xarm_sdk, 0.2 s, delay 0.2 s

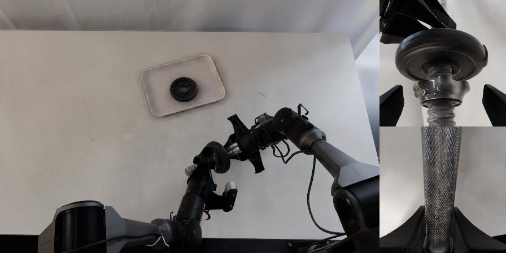R 280 -82 100, -1 53 -85, -85 -45 -27, 25. L 236 -14 124, 86 -21 -46, -45 10 -89, 81. Camera -14 21 930, 41 1 -91, 1 -100 -1
right.set_servo_cartesian([280.2, -82.0, 100.0, -162.3, 27.2, -53.8])
right.set_gripper_position(209)
left.set_servo_cartesian([236.1, -13.8, 124.4, -117.5, -0.7, -103.5])
left.set_gripper_position(693)

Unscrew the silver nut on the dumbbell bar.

right.set_gripper_position(0)
left.set_servo_cartesian([236.1, -15.7, 125.9, -116.9, -0.8, -104.1])
left.set_gripper_position(695)
